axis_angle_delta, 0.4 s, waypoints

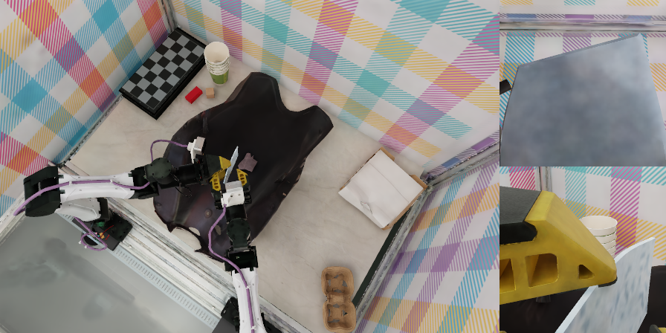R 309 -19 303, 71 71 0, 71 -71 0, 51. L 328 -5 297, 71 -71 -1, 1 0 100, 55. Camera 110 -223 1293, 24 16 -96, 55 -83 0

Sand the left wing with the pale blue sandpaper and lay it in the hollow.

right position: 1.1 1.2 -0.6; rotation: 0.64 0.67 0.36 1.1
left position: 0.0 0.0 0.1; rotation: -0.46 -0.53 -0.71 0.6; gripper: 1.7
